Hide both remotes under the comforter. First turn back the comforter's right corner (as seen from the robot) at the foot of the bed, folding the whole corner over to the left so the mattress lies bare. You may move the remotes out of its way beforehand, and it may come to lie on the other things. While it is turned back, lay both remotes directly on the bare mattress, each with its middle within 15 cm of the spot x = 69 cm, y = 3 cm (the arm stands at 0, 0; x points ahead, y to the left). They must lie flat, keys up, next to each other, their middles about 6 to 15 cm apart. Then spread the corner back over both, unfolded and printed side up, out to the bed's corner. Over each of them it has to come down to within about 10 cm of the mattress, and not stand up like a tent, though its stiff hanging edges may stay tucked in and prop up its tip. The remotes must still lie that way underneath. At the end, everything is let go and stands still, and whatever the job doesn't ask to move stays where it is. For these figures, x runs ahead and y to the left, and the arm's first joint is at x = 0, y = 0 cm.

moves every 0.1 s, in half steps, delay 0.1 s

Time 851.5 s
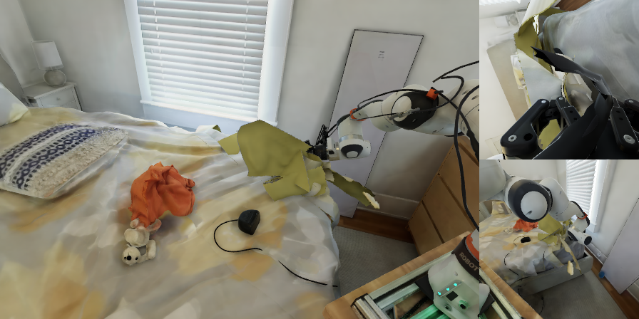C534 R568671515408531526523593471042e636568412

R485498488486504504500
R482498486484506505500
R478498483484506505500
R476498480484504505500
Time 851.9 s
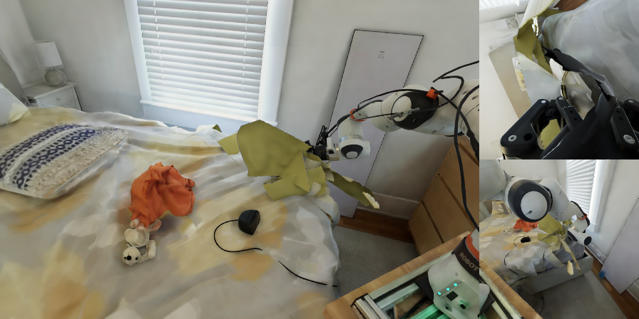C534 R568671515408530526521592466042e636568412

R477496482488502503500
R477496482489502502500
R478496483491500501500
R478498483493500500500
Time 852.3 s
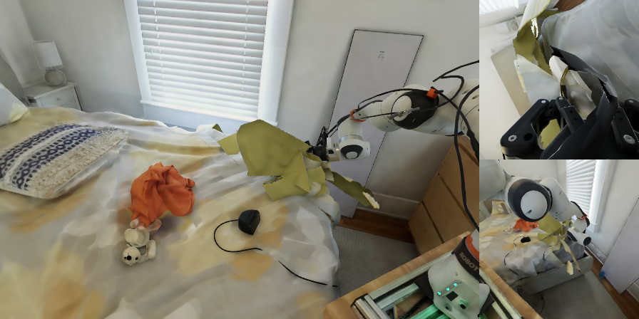C534 R568671514408530527519591463042e636567412

R478498483493500500500
R478498483493500500500
R478498483494500501500
R478498483
R478498483
R479498485
R478498483
R478498483
R479498485
R479496485496500500506
R480496487496500500506
R483496487497500499509
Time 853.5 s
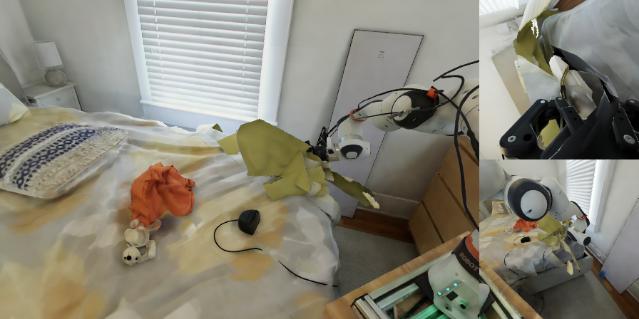C534 R567671514408530527518591462046e636567412

R486498485497500499505
R487498487498500501510
R490500487500500500506
R492500486500500500510
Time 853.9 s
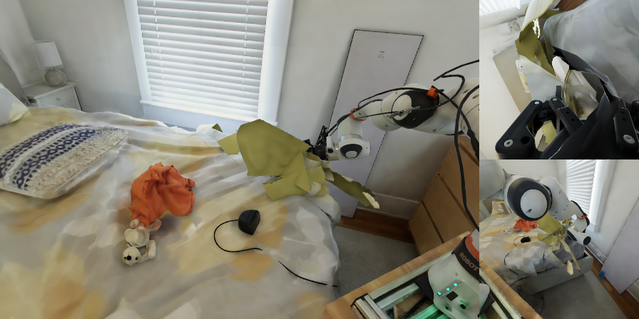C534 R567669515408529527518591463058e636567412

R494502487500500500506
R495502489500500500512
R499504487502500499506
R499506487501500497505
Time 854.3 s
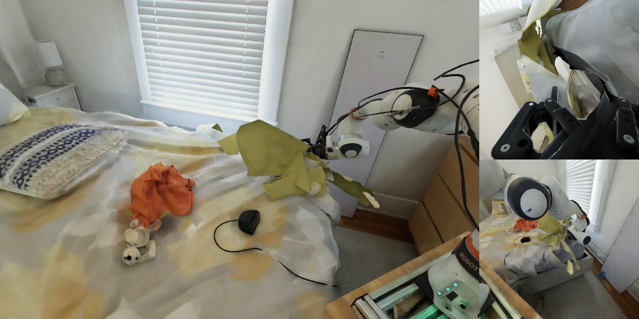C534 R566668515408528528517591463069e636566412

R502512485
R502510485502506499500
R501510483505510497500
R502510480508516497500
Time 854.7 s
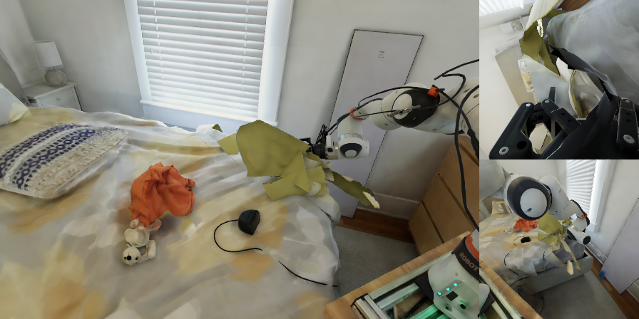C534 R566668515408527529516592464071e636566412

R501512478508518497500
R501512478505514497500
R498514478500508496500
R498514478499504494500
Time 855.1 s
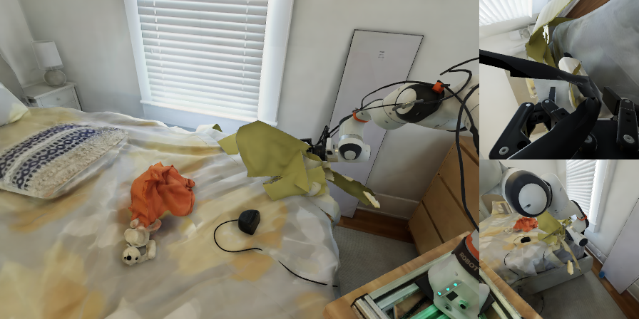C534 R567667516410525536513594468071e637563412

R496516479497504495500
R496514479497502495500
R497514480
R497514480
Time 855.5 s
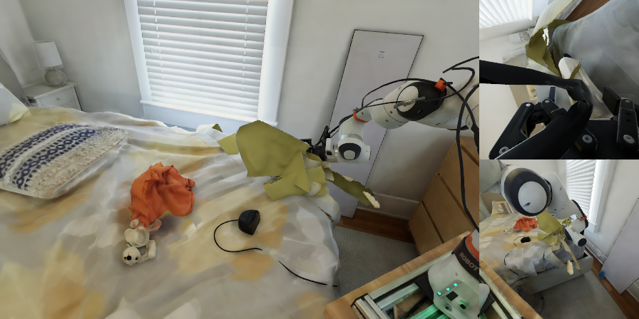C534 R566667515411526538514594468071e637562412

R497514480
R498514482
R498514482
R498514482
R498514482
R498514482
R498514482
R498514482
R494512480
R492512479
R490510480
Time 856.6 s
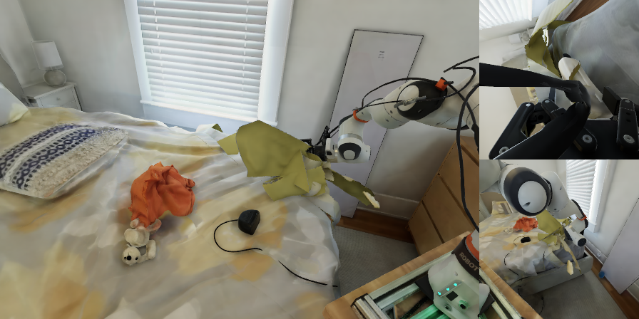C534 R566668515411526538514594468071e637562412

R489508479499496498500
R486508478
R483506477499494498500
R481506477499494498500
R478504476499494498500
R475504475499492498500
R474502474499492498500
R471502473499492498500
R469500472499490498500
R469500472497490499500
R469502472497490499500
R469502472497490499500
R469502472497490499500
R469502472497490499500
R469502472497490499500
R469502472497490499500
R469502472497490499500
R469502472497490499500
R469502472497490499500
R469502472497490499500
R469502472497490499500
R469502472497490499500
R470502474497490499500
R470502474497490499500
R469502472497490499500
R469502472497490499500
R500500500500500500500
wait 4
R499500503502500499500
R500502504502498496500
R501504506504498495500
R501506506506498494500
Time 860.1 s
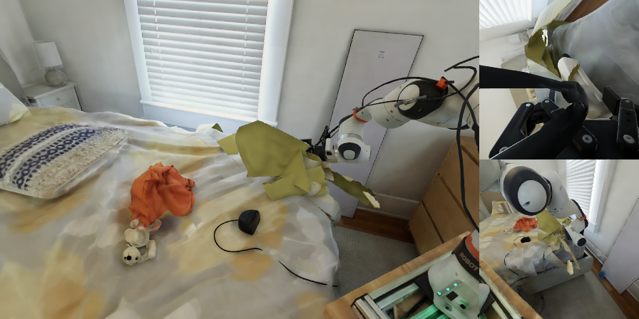C534 R566668515412527538514594468071e637561412

R500508507507498493500
R500510507507498493500
R497514507509498492500
R497516507509498492500
